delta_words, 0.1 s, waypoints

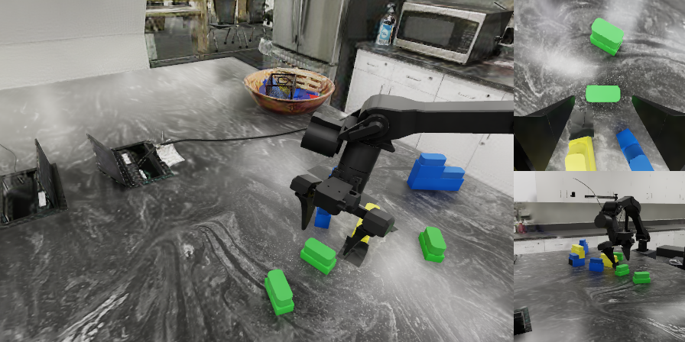R 146 430 400, -27 92 -29, -75 -1 66, 86. Camera 494, 2 58 82, 100 -4 0

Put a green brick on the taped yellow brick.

R left 1 away 1 tipaway 0
